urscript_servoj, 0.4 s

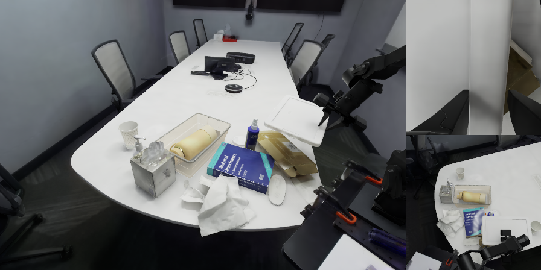R joints -46 100 63 -44 -19 28, 271 -201 210, 34 11 -93, -89 -29 -36, 23. Camera 70 572 602, 63 -53 -57, -63 -77 3
servoj([-0.8062, 1.7403, 1.0960, -0.7633, -0.3280, 0.4812])
rq_move(187)

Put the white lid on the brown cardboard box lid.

servoj([-0.8115, 1.8972, 1.0068, -0.5625, -0.3496, 0.4609])
rq_move(255)
